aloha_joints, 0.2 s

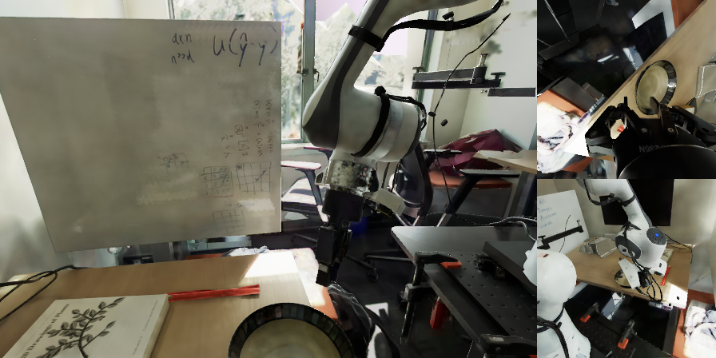R joints 28 19 -35 -147 86 146 -55, 426 -23 115, 22 39 -89, 47 76 45, 54. Camera 528 379 455, 2 -94 -33, -100 -2 -1
[0.492, 0.327, -0.619, -2.567, 1.504, 2.542, -0.953, 0.61]

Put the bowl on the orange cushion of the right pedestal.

[0.481, 0.347, -0.613, -2.548, 1.534, 2.527, -0.982, 0.62]
